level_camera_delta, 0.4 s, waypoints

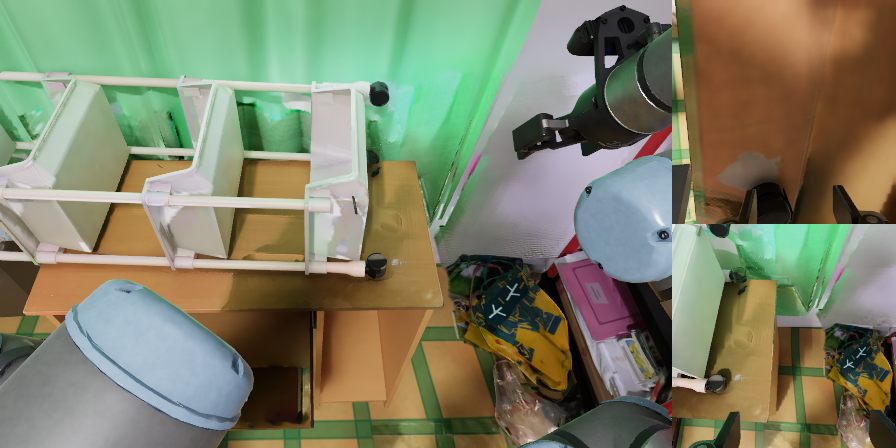R 309 436 460, -4 89 46, 100 -1 10, 88. L -324 865 293, 32 91 25, -17 -21 96, 55. Camera 847, 4 80 60, 100 -4 0

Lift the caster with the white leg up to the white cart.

L518500513476487512499
